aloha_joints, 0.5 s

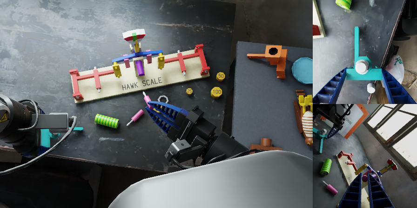R joints 12 -34 37 -111 -11 -12 -136, 332 -32 143, 75 66 -7, 49 -48 73, 11. L joints -63 70 -80 -97 -95 -57 -35, 351 252 45, -2 -13 -99, -99 12 0, 70. Camera 126 7 869, 28 -7 -96, -23 -97 0
[-1.098, 1.223, -1.402, -1.698, -1.656, -0.987, -0.606, 0.68, 0.211, -0.594, 0.641, -1.942, -0.190, -0.207, -2.367, 0.11]

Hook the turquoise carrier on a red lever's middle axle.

[-1.098, 1.224, -1.402, -1.700, -1.657, -0.984, -0.610, 0.26, 0.211, -0.594, 0.641, -1.942, -0.190, -0.207, -2.367, 0.00]
